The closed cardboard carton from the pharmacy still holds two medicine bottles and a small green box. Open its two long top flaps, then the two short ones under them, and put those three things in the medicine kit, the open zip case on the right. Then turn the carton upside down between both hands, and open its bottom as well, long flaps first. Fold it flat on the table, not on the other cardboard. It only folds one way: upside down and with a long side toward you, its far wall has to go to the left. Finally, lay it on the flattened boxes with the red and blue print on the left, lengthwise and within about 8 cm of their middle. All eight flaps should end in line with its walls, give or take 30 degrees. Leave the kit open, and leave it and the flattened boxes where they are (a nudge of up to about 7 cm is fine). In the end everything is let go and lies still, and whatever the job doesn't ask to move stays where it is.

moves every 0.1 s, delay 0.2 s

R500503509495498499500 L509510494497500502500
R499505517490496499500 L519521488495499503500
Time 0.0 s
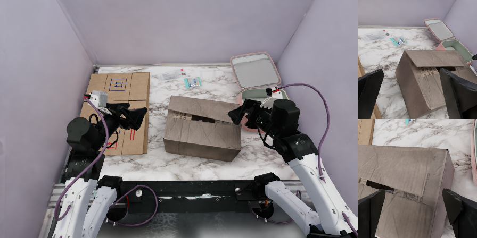C561 R560656347470543585590541511089 L462634342550499587579459454089

R498505523487495499500 L524528484493498504500
R496499529487493499475 L522532483493495505467
R493495529488491499475 L514532489493490506467
R493489527491491499481 L510530492494488506475
R491491529490491499469 L510530491494488506460
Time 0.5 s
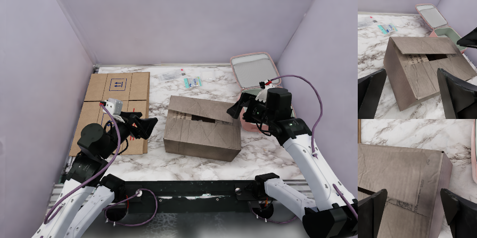C561 R560662354469558576591542505074 L473642335556507582576458451070

R490497529488491499470 L509528491493486505461
R490499528488491499479 L509527492493486504471
R490502527487491499473 L511529492491486504479
R490504525486492499474 L512532493489486505482
R490503524487492499481 L513530492489487504489
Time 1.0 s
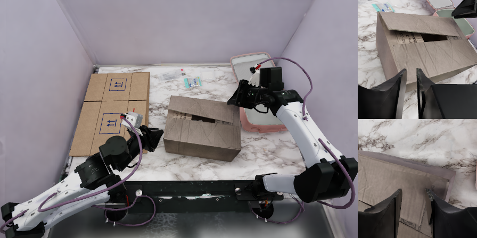C561 R557663367464570562591541506031 L483654327554518582580460456015

R490507522486492499491 L516529491489488504500
R490510518485492499492 L518526491490489502500
R490510514485492499500 L519521492491490500500
R491511510485492500500 L521515493493492498500
R492510505486492500500 L521508495495493496500
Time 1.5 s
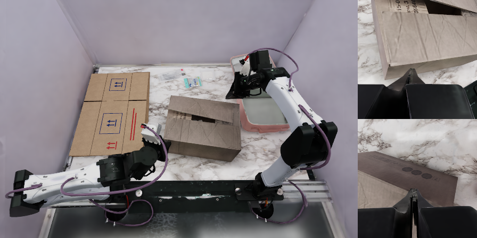C561 R554668379462580546591540504000 L492670321545537581588465467000

R492508501488493501500 L521503496496494494500
R492506500490493501500 L520498498498495493500
R493503498491494501500 L519493499499496492500
R493503498492494501500 L515487501500496492500
R493504497492494501500 L511483503501496492500
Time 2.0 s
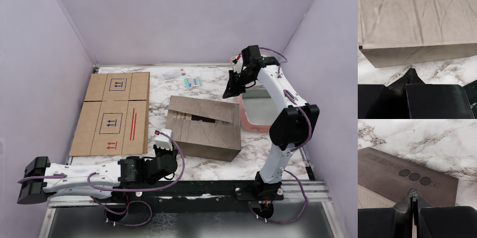C561 R552674383461587531592540503000 L498681318540547579591468473000

R493505495492494501500 L508480504502496492500
R493505495492494501500 L506481504503497493500
R493504495492494501500 L506482504503497494500
R493503495493494501500 L506483504503497494500
R493502495494494502500 L505484503502498494500
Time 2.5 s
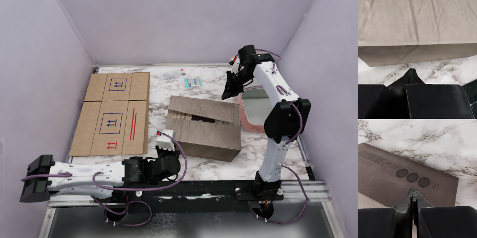C561 R552678384461590521592539502000 L500681317540547579590466475000

R493499494495495502500 L503490502501498496500
R493496494497496502500 L501496501
R494494495498496502500 L500498500
R494493496499497502500
R494494496499497502500
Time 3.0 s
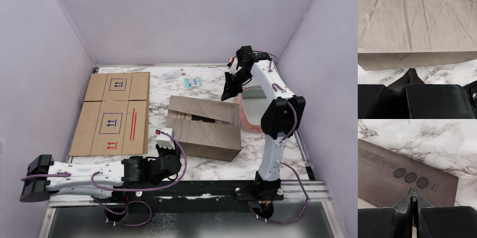C561 R551680384461591515592539502000 L501677318540543581589461476000

R494495497499497502500
R496498497
R498500498
hold
hold
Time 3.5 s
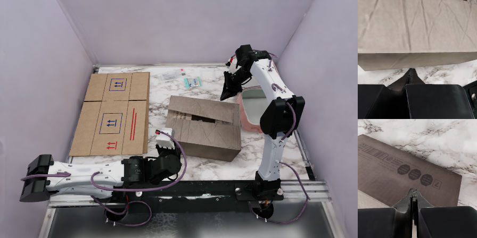C561 R550678383459590513591541505000 L501677318540543581589461477000

hold
hold
hold
R498506490 L501507511
R496512479 L502513521
R498512477502500500500 L499513525500502500500
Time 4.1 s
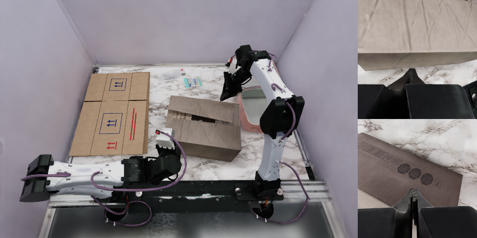C561 R550679382458590512591541505000 L501677318540543581589461477000

R499499483505500502500 L496513522500504500500
R503486494511500504500 L490511518499509500500
R506487489509499506500 L483507523499509498500
R508490482508498508500 L477505529499510497500
R508491478507497509500 L476505532499512496500
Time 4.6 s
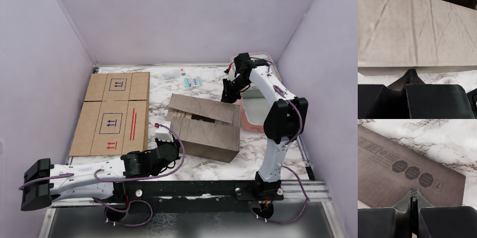C561 R550684377458590512591542506000 L499679326541544580588459477000

R505492481506497508500 L485506522499513498500
R502492481507496508500 L490507522499515497500
R501493480508496509500 L493505522500517496500
R501494480507496508500 L495504521500516496500
R499494475506496509500 L493503527501516495500
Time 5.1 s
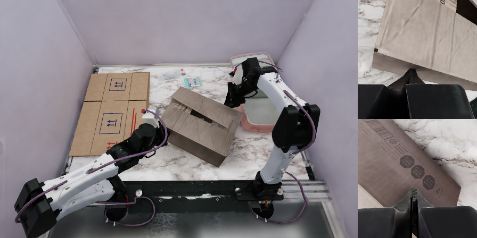C561 R552683372451585518587548511000 L488679339545546576586455476000

R496493477508495510500 L497501528501518494500
R496495478507496509500 L501495525503517494500
R493494475507496510500 L501488531504517492500
R490493475507495511500 L504482535506518491500
R490494477506496510500 L505481531507517491500
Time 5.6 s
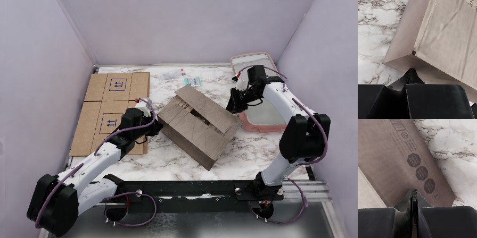C561 R553683364444580522583553518000 L480685351551551569583450475000

R485493475506495512500 L505482536507517491500
R482493475508495512500 L506483535507518491500
R484494479506496511500 L508484528507516493500
R480492478506496511500 L508486528507515493500
R477492480507495511500 L508487526506515493500
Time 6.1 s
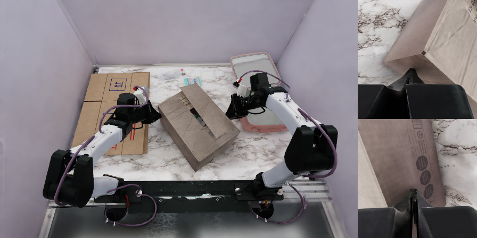C561 R551683357437574525578558525000 L478684364561549562577444469000

R476494480506496511500 L508488528506515493500
R476492481505496511500 L509490525505514493500
R480492487504498510500 L509491513505513494500
R485493491503499509500 L508491507505511495500
R498488496502499508500 L497484500504509495500
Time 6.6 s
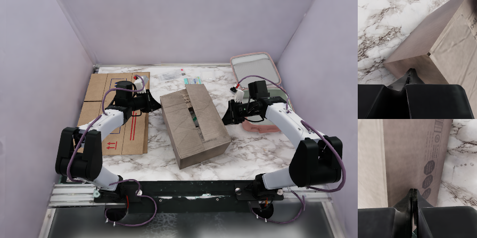C561 R546682351431568526572561532000 L478683376568546557571440463000

R510482499502499507500 L487478495504508495500
R509464497500503503520 L491464495499502493514
R506447495498506498520 L498453497494496492506
R498435487497509493540 L519445499490491490523
R497432478495512489540 L533445502487487488515
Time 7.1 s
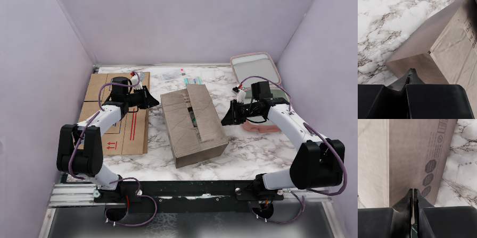C561 R547678350428565526570564531010 L475679378571544555569438462005

R499442474492514488540 L541459503485486489540
R503453475490516487540 L540473506483485490533
R506464480490516488530 L534480510484484491525
R508481485491513490519 L530488514485485492540
R508493490493511493500 L527497516485486493534
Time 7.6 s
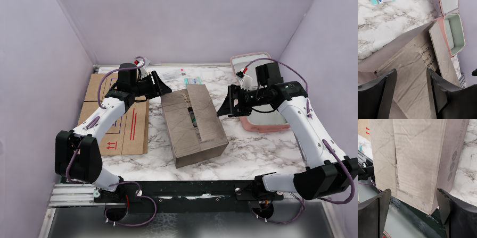C561 R543653346436571531577558527077 L488660380568542559565427478051

R508503495494508495500 L523503515487488495525
R506505498496506496500 L518503513489490496500
R504502501499505497500 L515501510492492496500
R503501503500504498500 L510500508494494497500
R503500503500504499500 L509500508494494496500
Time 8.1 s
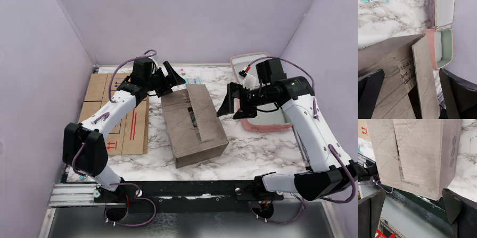C561 R544649342443577530582554517088 L499657385562547562562421498088

R502500502 L508501508494494496500
R501499502 L508501508494494496500
L508501507494494496500
L509500507494494496500
L508500506494495496500
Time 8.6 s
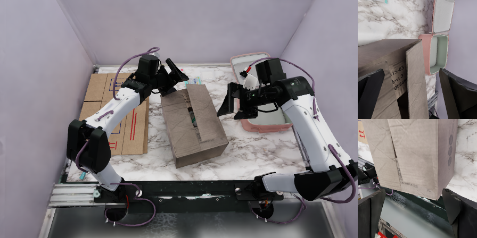C561 R545650342446578531584553514088 L502656387559549564558419508088

L505501505496497497500
L503503503497498498500
L501504502
L501503502
L502502502
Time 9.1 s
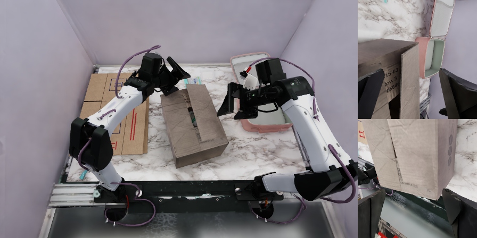C561 R545650342446578531584553513088 L504655388557551565555418516088

L502502502
L502501501
L501499501
L501497501
L501497501
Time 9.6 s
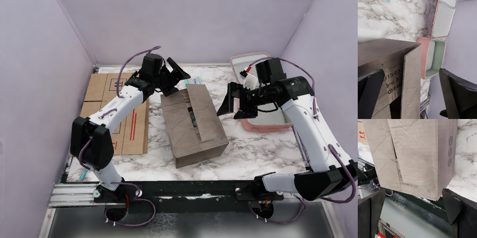C561 R545650343446578532584553514088 L504657389557552564555419517088

L501497501
L501497501
L501497501
L501497500
L500498500
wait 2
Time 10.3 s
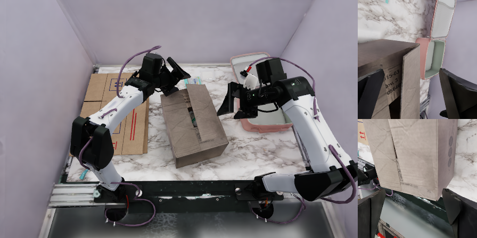C561 R545649342446577532584553514088 L504656389557551564555418517088

L507504491500499500500
L515508482500498500500
L521513476500496500500
L522516472499494501500
L522507485501493500500
L522498499502493500500
L517481507504494498500
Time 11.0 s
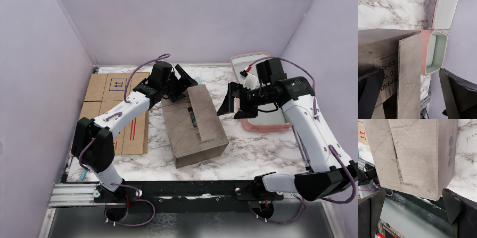C561 R545649342445577532584553514088 L513661382558552562556419517088

L513469509504494498500
L505475508503495499500
L510475506502496499500
L516479505501496499500
L518483505501496500500
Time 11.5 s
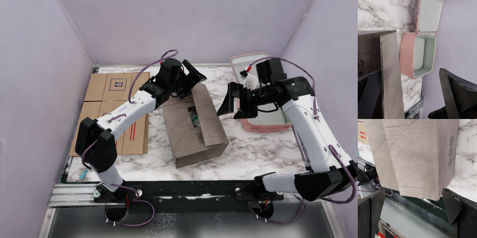C561 R545649342445577532583553514088 L521651383558545567551415512088

L525485506501497500500
L529490507500497500500
L527495508499497501500
L531501508498496501500
L533506509497496502500
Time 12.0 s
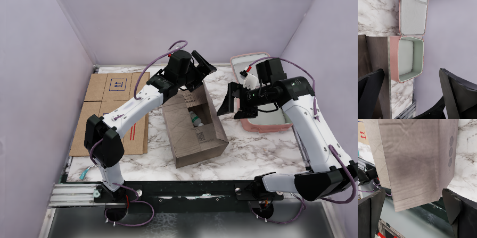C561 R545649342445577532583553514088 L531641385560539570548413508088

L524509507497496503500
L514496505497497503500
L503483502496496504500
L498475502497496503500
L485486490498499504500
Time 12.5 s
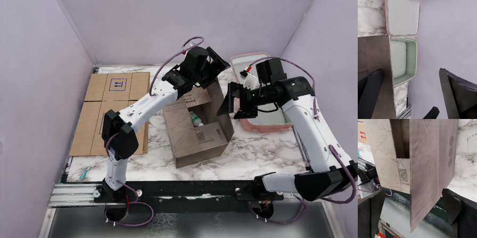C561 R545649342445577532583553514088 L543638388561538570547412507088

L472509477496502508500
L463522468495505510500
L465507471499506507500
L464490468503508504500
L462487469505508503500
